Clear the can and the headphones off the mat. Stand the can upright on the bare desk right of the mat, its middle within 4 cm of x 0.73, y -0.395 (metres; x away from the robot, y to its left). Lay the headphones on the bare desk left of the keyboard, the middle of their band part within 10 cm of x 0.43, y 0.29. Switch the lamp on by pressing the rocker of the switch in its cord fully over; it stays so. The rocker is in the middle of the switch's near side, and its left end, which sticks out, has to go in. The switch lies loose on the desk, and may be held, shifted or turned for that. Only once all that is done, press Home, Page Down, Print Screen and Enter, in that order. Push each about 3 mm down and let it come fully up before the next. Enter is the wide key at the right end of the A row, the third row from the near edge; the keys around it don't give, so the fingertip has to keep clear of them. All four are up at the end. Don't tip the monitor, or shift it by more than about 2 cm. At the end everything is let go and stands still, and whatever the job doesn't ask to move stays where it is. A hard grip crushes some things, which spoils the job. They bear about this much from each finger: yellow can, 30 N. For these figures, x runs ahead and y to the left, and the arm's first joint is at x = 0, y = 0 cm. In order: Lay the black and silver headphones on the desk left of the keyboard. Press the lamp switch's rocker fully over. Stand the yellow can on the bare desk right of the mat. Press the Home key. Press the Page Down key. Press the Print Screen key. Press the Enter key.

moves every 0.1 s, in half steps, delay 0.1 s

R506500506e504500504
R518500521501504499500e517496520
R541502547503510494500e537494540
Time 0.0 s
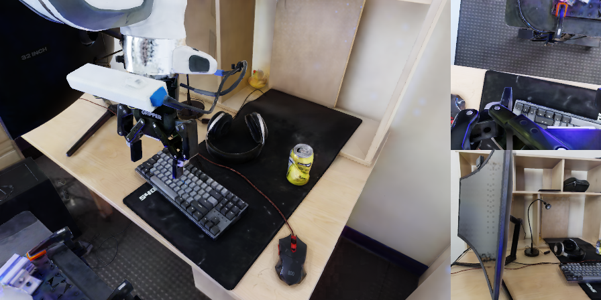C541 R465584336489596475413503549088e381481285

R570504579504516493500e562494568
R593510613506522492500e586496598
R613522645509528492500e610504625
R630538670509530492500e627518648
R639558689509534492500e639534663
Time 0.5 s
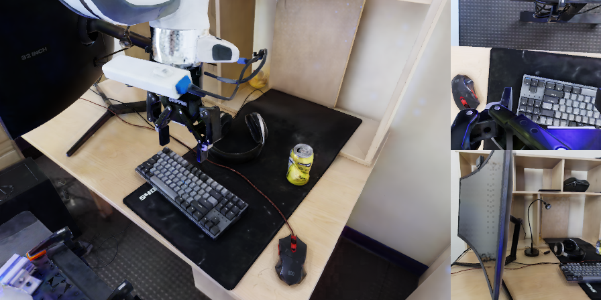C541 R477585350493598481418506558088e390481295

R642578700509534492500e645556672
R642598706511536492500e644578673
R635614707511536492500e637598669
R624624701511534492500e624614662
R608630691513532493500e610626647
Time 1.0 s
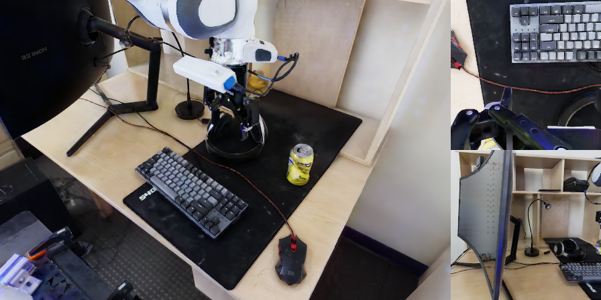C541 R499600384497599490432506573088e412490321

R591628677513530493500e594630629
R576622659514528494500e577626609
R560606635513524496500e562616588
R546584609511520497500e546598567
R534554579508514497500e531572545
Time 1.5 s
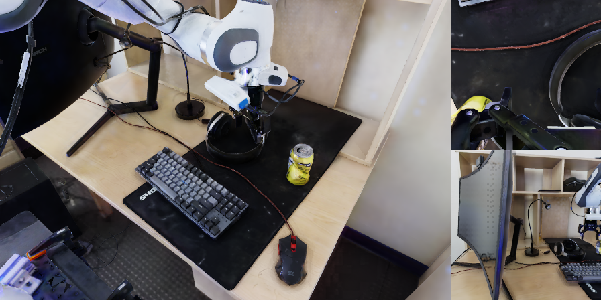C541 R512624411499600497445502583088e427509342

R524524552506510497500e518544527
R517504534504508499500
R510492524504506499500
R506490520
R504492516
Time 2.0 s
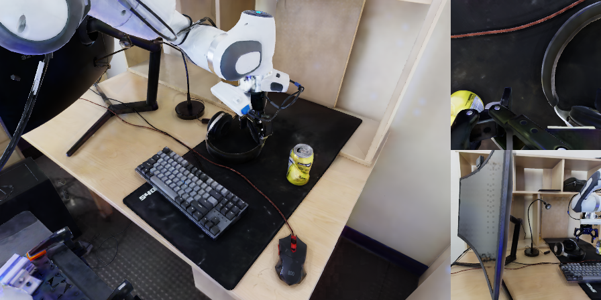C541 R515629417501600499448502585088e430517346

R501494513
R500496511
R499498507
R499500504
hold
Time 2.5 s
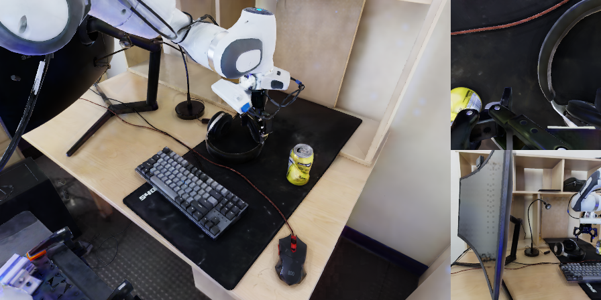C541 R515628419501600500449500586088e430517347

hold
hold
hold
hold
R500530497499500501460
R500560494499500501460
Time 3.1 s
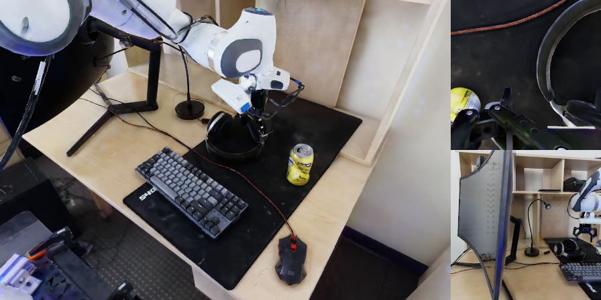C541 R515629420501600500449500586088e430517347

R503578494500500500463
R506584497501498499473
R510576501503498497483
R511562503503498497493
R511540506
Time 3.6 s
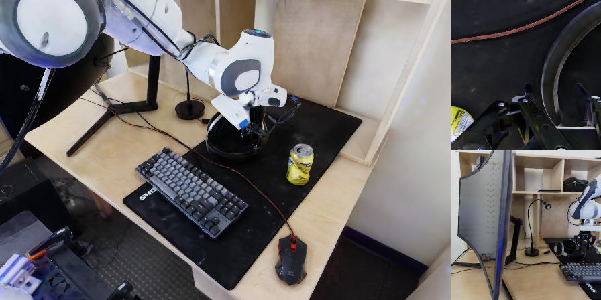C541 R514642418499600498450501587047e432522349

R510530507
R510524507
R510524507506498497500
R508524506
R508524506
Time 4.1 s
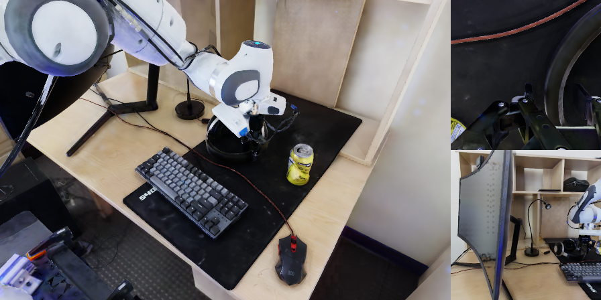C541 R514647418499600498450502587047e434526351

R508522506
R508522506
R508518506
R508512506
R508508506
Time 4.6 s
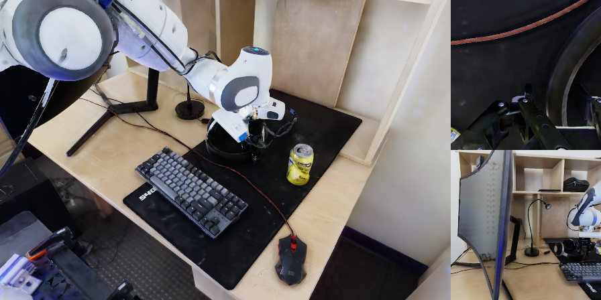C541 R514651418500600498450502587047e434528351

R508504506
R508502506
R506502503
R504502501
hold
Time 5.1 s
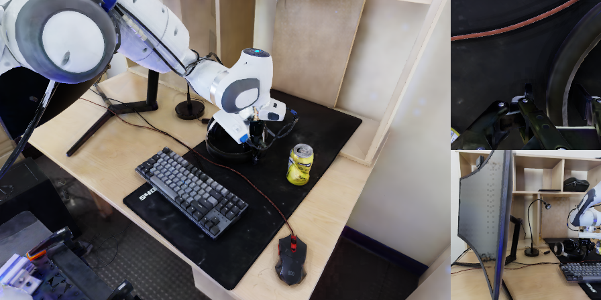C541 R515652419500600499450501587047e435528351

hold
hold
hold
hold
hold
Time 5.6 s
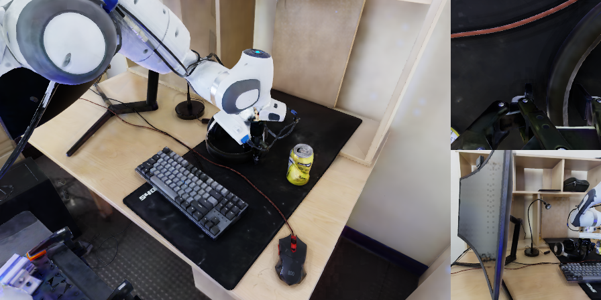C541 R516652419500600500449500586047e435529351

hold
R499500499499500501460
R499500499499500501460
R499500499499500501460
R499500499499500501466
R499498499499500501476
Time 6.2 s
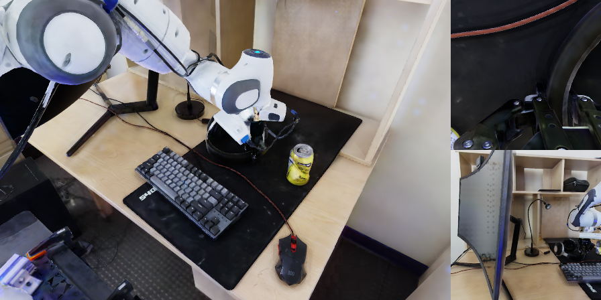C541 R516652419500600500449500586021e435529351

R500500497499500501483
R500500497499500501483
R500500497499500501483
hold
hold
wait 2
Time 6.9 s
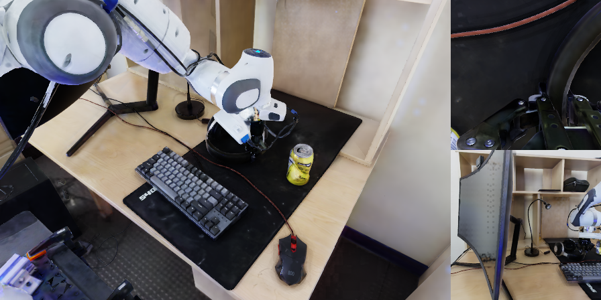C541 R516652419500600500449500586017e435528351

R497454500504500496490
R493408504510500493490
R483364503514500489490
R472330500520502486490
R467360496517502489490
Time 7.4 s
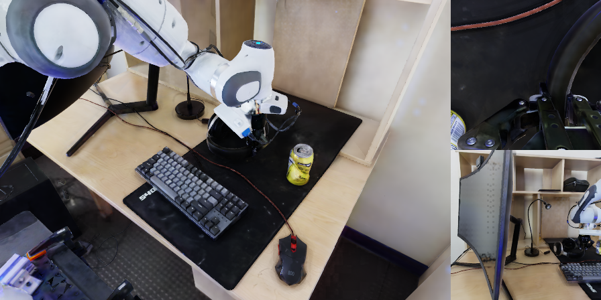C541 R517644420502600503449498586016e433524349

R432374477514504492490
R404390466511508492490
R387418457510510493490
R377436450509514494490
R379452446507516496490
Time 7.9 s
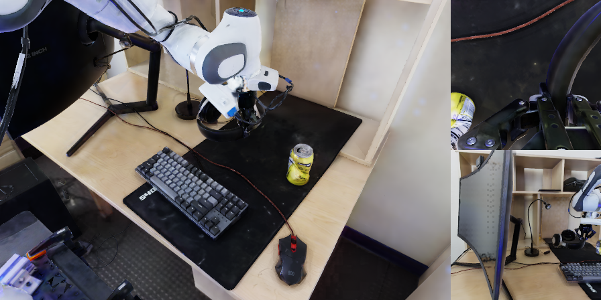C541 R507625419505599509450495586016e424507342

R407464454506514494490
R411468453506514494490
R411470453506514494490
R404472452506514494490
R421470460506512494490
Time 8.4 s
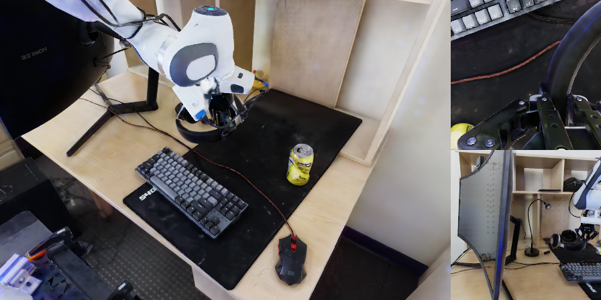C541 R492623412505599509456494589016e415497335

R417470459504512493490
R415468457506512492490
R405470453506512492490
R422470462506510492490
R417470462506510492490
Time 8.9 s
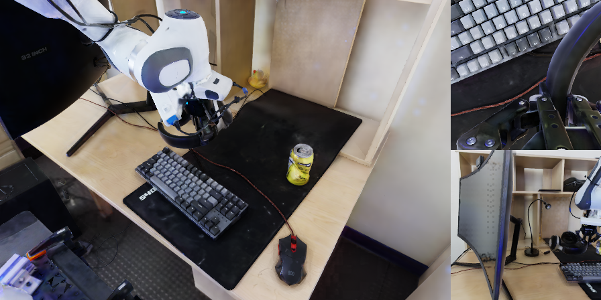C541 R479623406504599509460493592016e409492330

R414468462506512492490
R405470459507512493490
R421472466507510493490
R418470469507510493490
R412472471507512493490
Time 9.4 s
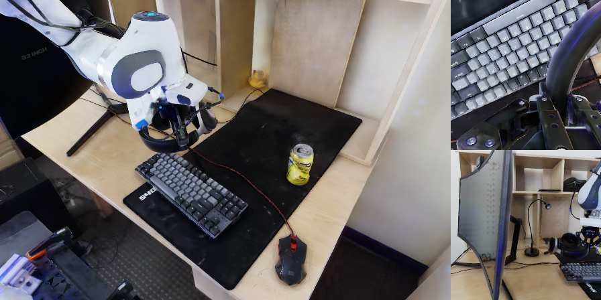C541 R464622400505600508466494594016e402487322

R401472474507512493490
R418474480510510493490
R412474486510510493490
R408474490510512493490
R397474493510514493490
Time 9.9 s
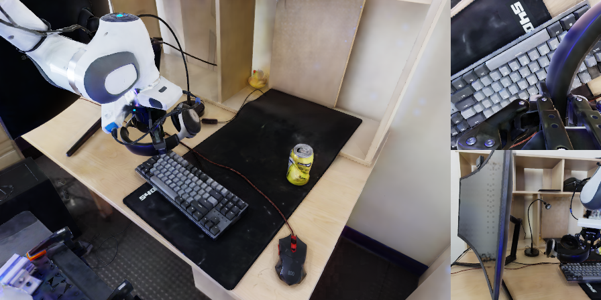C541 R451622396505600507472494596016e397484315

R415474497510512493490
R414476501511512494490
R412476508511514494490
R402478512511516494490
R421478511510514496490
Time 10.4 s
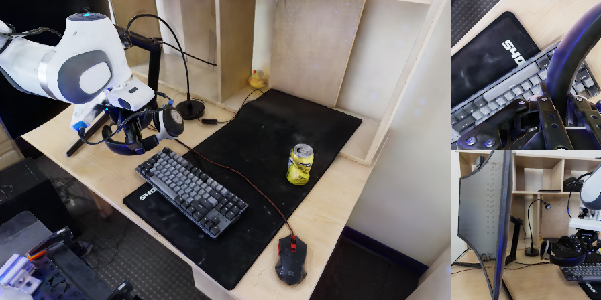C541 R436621396505600507479494598016e393482310

R419480518510514496490
R419480524511516494490
R409480531510516496490
R426482525509512494490
R425486527509514494490
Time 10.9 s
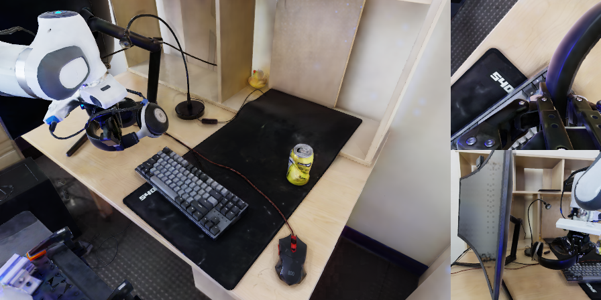C541 R421621400505600508488493599016e389482310

R425490529509516494490
R415496536510520496490
R432496531510514496490
R440520531504512499490
R450544532501510501490
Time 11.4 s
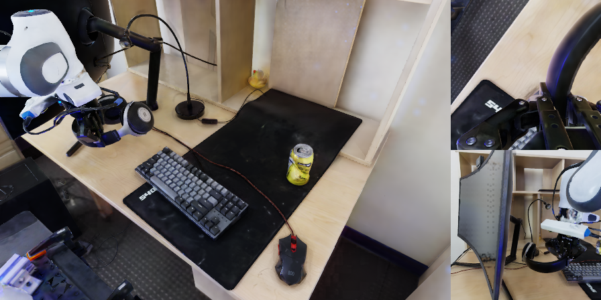C541 R407622404506600508497492600016e387482312

R450564535497508503490
R460582534496506504490
R472590531494504506490
R484586527494502506490
R491566525
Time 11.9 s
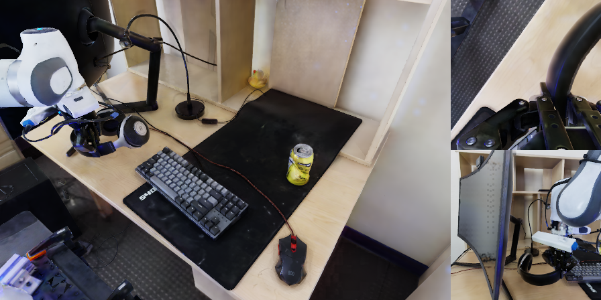C541 R401634405502600501500499600016e390485323

R494552525
R499540524504502501490
R500534520
R501526516
R503524514
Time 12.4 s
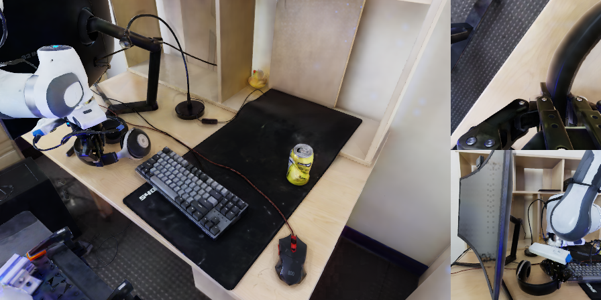C541 R400644407499600497500503600016e393490334

R504524513506502497490
R504526513506502497490
R506528514506502497490
R504530516506502497490
R504532516506502497490
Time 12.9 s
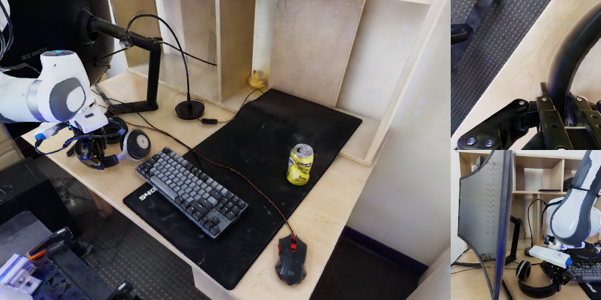C541 R400647406499600497501503600016e394491336

R503528514506500497490
R501524513506502497490
R500518511
R500516511
R500514511
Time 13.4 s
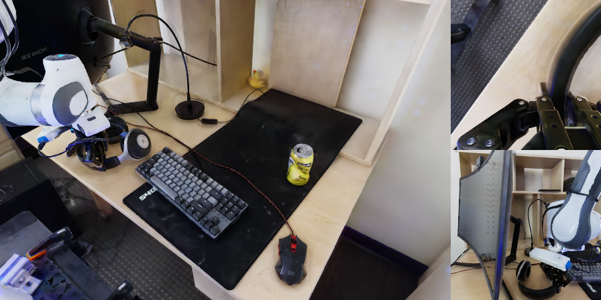C541 R400649407499600498501502600016e395493338

R500512511
R499510510
R499508507
R499504507
R500504506
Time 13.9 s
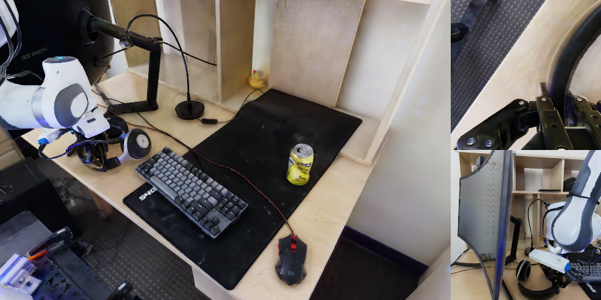C541 R400650407500600499501501600017e395493339

R500502506
R500502506
R500502506
R500502506
R500502506
R500500506
R499500504
R499498504
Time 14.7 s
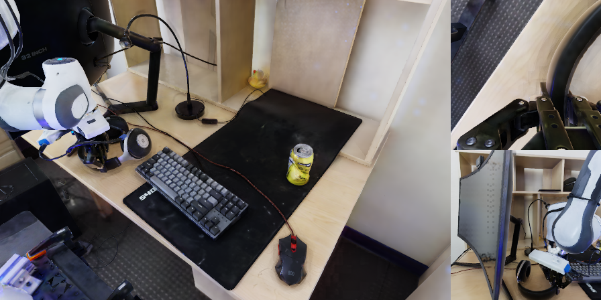C541 R400651408500600500502500600017e395494340

hold
hold
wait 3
R499496499500498500530
R499496499500498500530
R499494499500498500529
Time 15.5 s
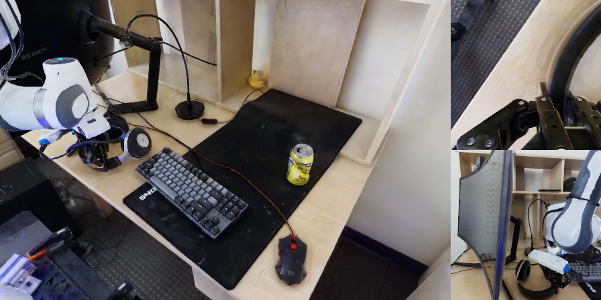C541 R400651408500600500502500600017e395494340

R499494496500498500520
R497452492497498500511
R499410490
R500368486
R503336480
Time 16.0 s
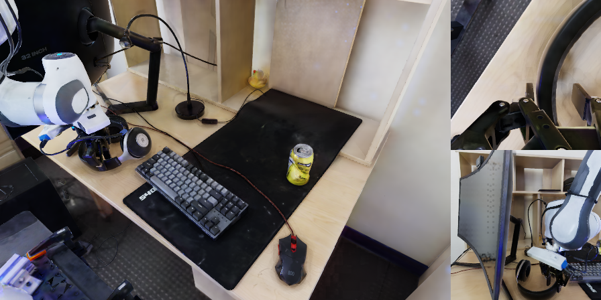C541 R401646411501600501501499600046e394492337

R537344466501500507500
R569364454506502511500
R589414442507504513500
R596456435506504514500
R589486437506502514500
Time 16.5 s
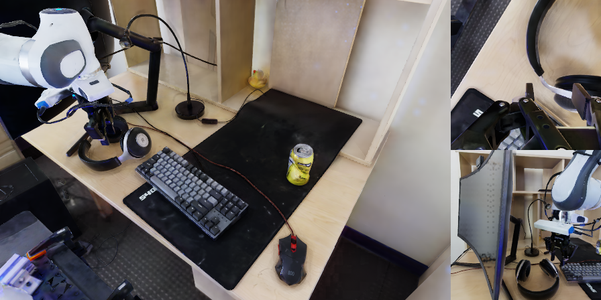C541 R412623411499600505504495600046e391484320

R553496448503500511500
R550498456504500513500
R552496459507500513500
R567496459508502514500
R552496465507500513500
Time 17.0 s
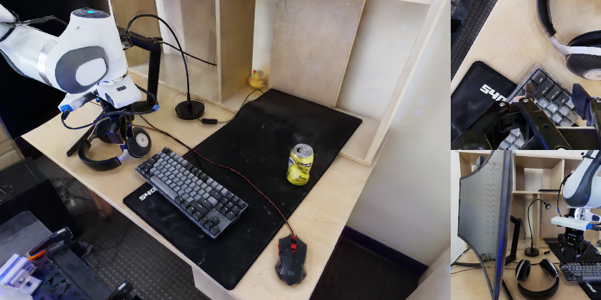C541 R425623406494600508506493600046e393484317

R555496468508500511500
R558496473510500513500
R564496476508502514500
R552498479507500513500
R544500482504500513500
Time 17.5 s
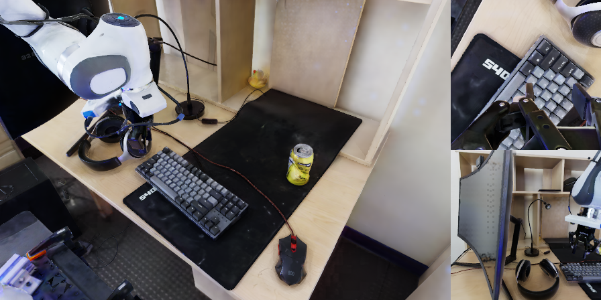C541 R441622401490599514510487599046e396484316

R534502486504500513500
R527500487504500513500
R523500489504498513500
R517500489506498511500
R513498490506498511500
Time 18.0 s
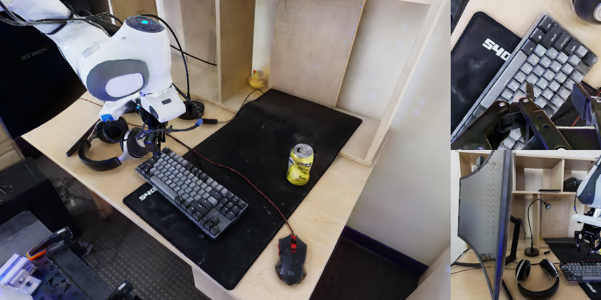C541 R450622399488598516511486598046e400485317

R507498490506498511500
R506498492503498511500
R506498492503498511500
R506498492504498510500
R499498493504498510500
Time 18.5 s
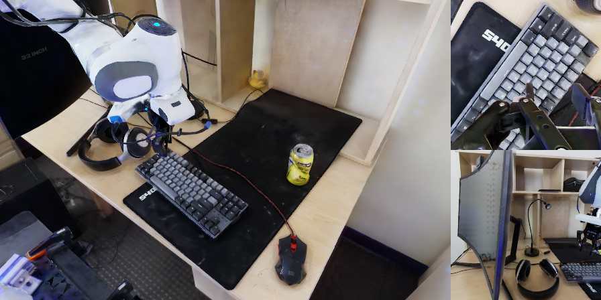C541 R454622398486598517512484598046e401485318

R493498493504498510500
R487498496503498508500
R487498496503498508500
R486498494503498508500
R484498496503498508500
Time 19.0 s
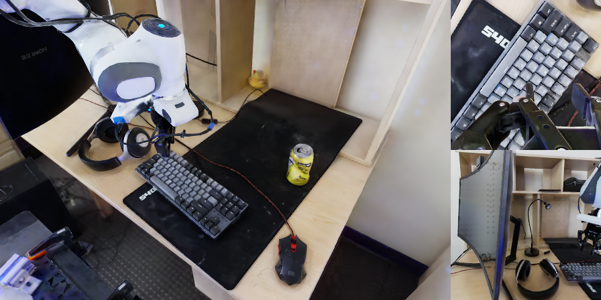C541 R455622398486597518512484598046e402485319

R487498496501498507500
R492496497
R496496499
R496496501
R496496501
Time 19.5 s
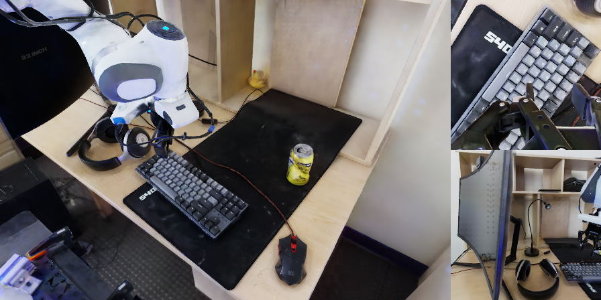C541 R454622397482597518512484598046e402485318

R497498500
hold
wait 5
R501496504e500500500
R511496520e507504510
R525496545501502501500e518512527
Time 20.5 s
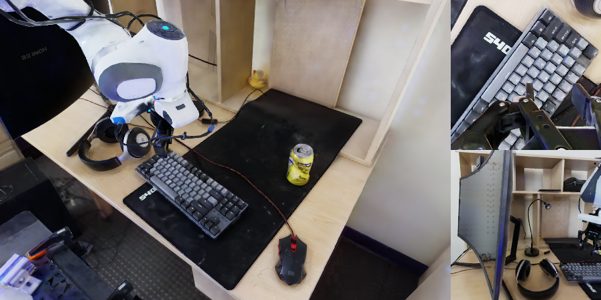C541 R454622398482597518512484598046e402486319

R542496574503504503500e532524550
R560504603503506503500e548540574
R573516628501506504500e562556596
R582530647500508506500e572574615
R583540663501508507500e579590625
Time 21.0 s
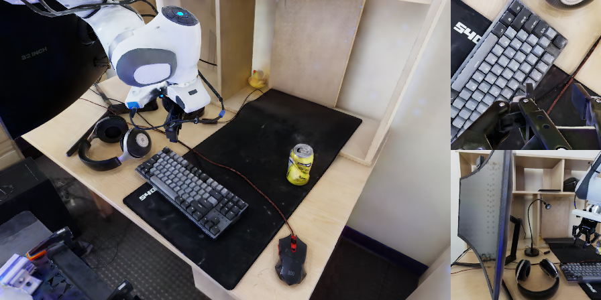C541 R461618411482596522513480597046e406489324

R583550674501508507500e579606630
R579558678501506507500e576620630
R572564677500506508500e572634626
R563568671500506508500e565642619
R555570660501506507500e558648609
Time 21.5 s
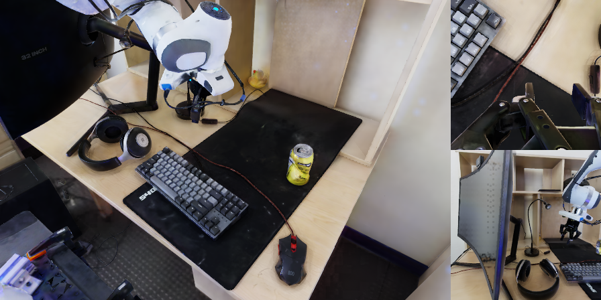C541 R472621436479594526516477596046e417501340

R545572647501504507500e549648598
R535572632500504506500e541644584
R526568615501502504500e534636571
R519562596e525624559
R514554576500504503500e518604547
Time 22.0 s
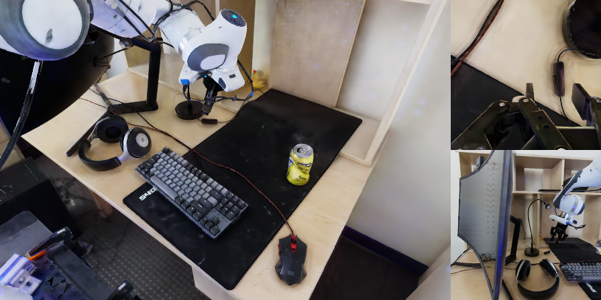C541 R479629460474592529517475595046e425523355

R510542555e510582535
R506532537e506560525
R506526523
R503522514
R501522510
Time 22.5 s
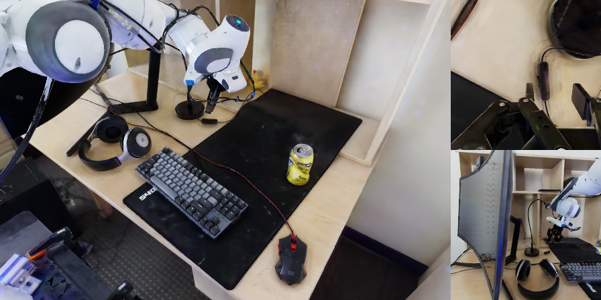C541 R480633468473591530518474595046e427532359

R501522507
R500522506
R500516503
R501510501
hold
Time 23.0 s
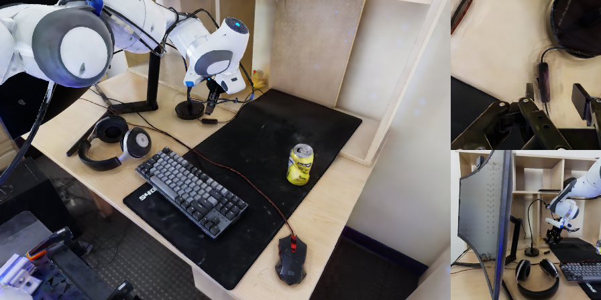C541 R480636469473592529519475595046e427535360

R503496497
R504496496
R501496496
R499498496
R497498497
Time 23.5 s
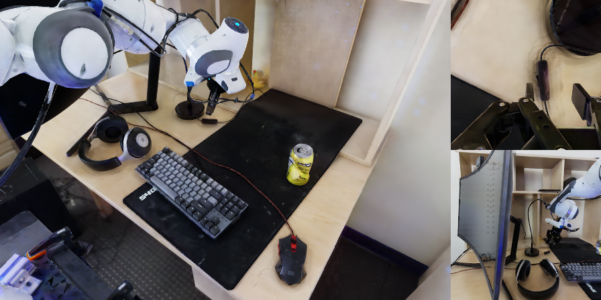C541 R481636469474592529519475595046e427536361

R497498497
R497498497
R497498497
R497498497
R492524503500498500490
R486544508500496500490
R483554511500496500492
R484560516
R489556520
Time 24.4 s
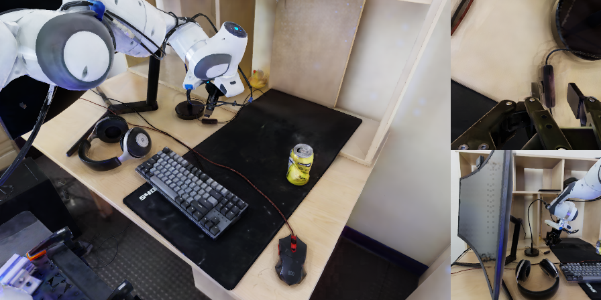C541 R479639469473592528519477595036e427537361

R499540521504496496500
R501536524504498496500
R504530524506498494500
R504530524506498494500
R506526523506498494500
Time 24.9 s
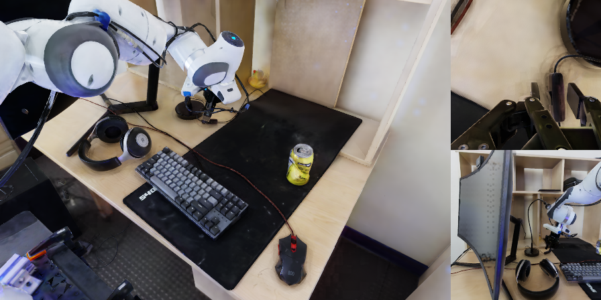C541 R476646469471592526518478596036e427541363

R503524523506498497500
R504524524506498497500
R504526524506498497500
R503528523504498496500
R503524520504500496500
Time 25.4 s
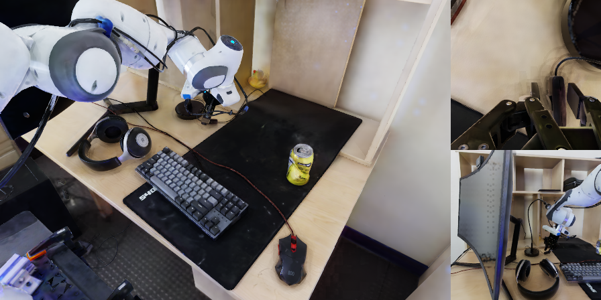C541 R475649471471592526518478596036e427544364

R504518518504500496500
R507512518506500494500
R508510517504500496500
R507510516504500496500
R507510516504500496500
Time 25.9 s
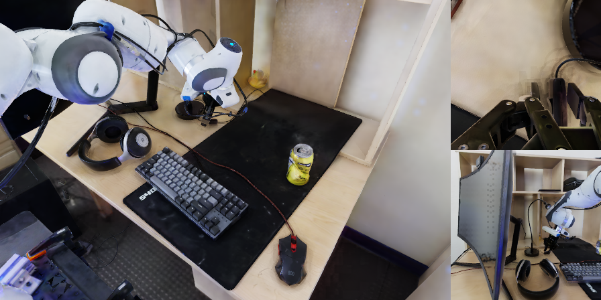C541 R475650471471592526518478596036e427545364

R507510513
R504508510
R503504506
hold
hold
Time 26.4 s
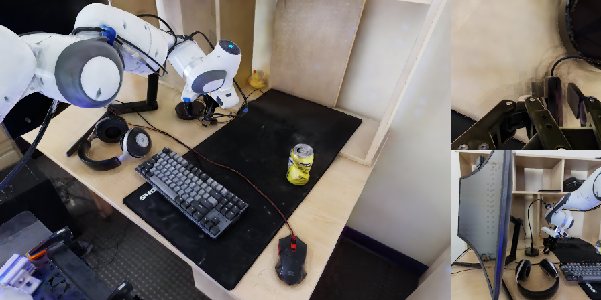C541 R476652473473592528518476595036e427547364

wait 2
R499500496
R499500496
R499500496
R499500496
R499500496
R499500496
R499500496500500500464
R499500496500500500464
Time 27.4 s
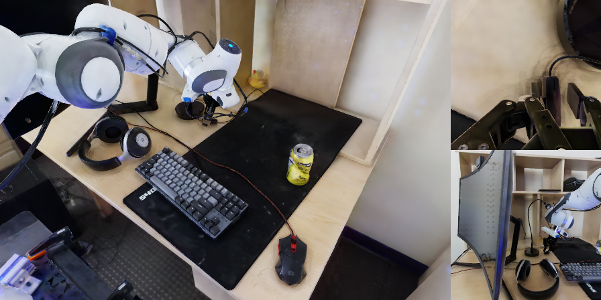C541 R476652474473592528517475595034e427547365

R499500496500500500468
R499500496500500500478
R500500494499500501481
R500500494499500501481
R499500496499500501481
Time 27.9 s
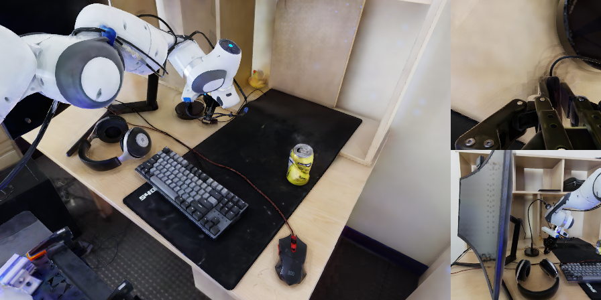C541 R476652474473592529517475595019e427547365

R499500496
R499500496
R499500496
R499500496
R499500496
R499500496
R499500496
R499500496
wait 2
R499500499500500500540
R499498499500500500540
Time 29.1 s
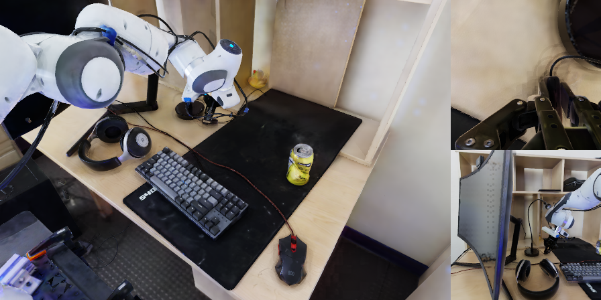C541 R476652473473592528517476595019e427547364

R504454493500484500540
R513404490501470499540
R521360487503458500540
R530334487506452500540
R524374496506466500531
